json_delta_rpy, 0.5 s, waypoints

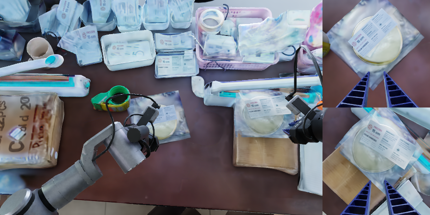R 474 -386 135, 30 27 -92, 69 -73 1, 29. L 450 69 55, 38 -20 -90, -47 -88 -1, 30. Camera 194 12 1028, 35 1 -94, 4 -100 0

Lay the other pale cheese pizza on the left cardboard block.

{"right": {"position": {"x": -0.1, "y": -0.2, "z": -0.1}, "grip": 0.29}, "left": {"position": {"x": -3.3, "y": 0.6, "z": -39.8}, "rotation": {"roll": 0.1, "pitch": 0.5, "yaw": -0.2}, "grip": 0.00}}
